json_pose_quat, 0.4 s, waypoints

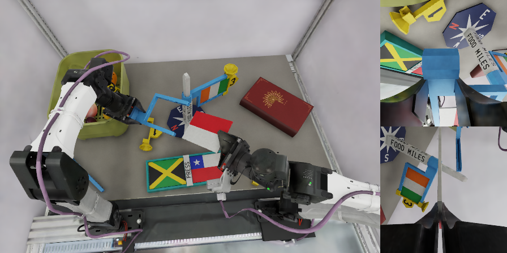R 201 -72 274, 66 64 -39, 6 47 88, 4. L 332 192 192, 13 -30 -94, 84 -47 27, 38. Camera -33 32 816, 45 -3 -89, -7 -100 -1
{"right": {"position": [0.201, -0.072, 0.274], "rotation": [0.290, 0.204, 0.807, 0.472], "gripper": 0.004}, "left": {"position": [0.332, 0.192, 0.192], "rotation": [0.167, 0.858, 0.485, -0.017], "gripper": 0.038}}

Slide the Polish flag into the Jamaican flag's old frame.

{"right": {"position": [0.193, -0.064, 0.303], "rotation": [0.295, 0.177, 0.789, 0.510], "gripper": 0.000}, "left": {"position": [0.333, 0.199, 0.193], "rotation": [0.152, 0.862, 0.484, -0.006], "gripper": 0.000}}
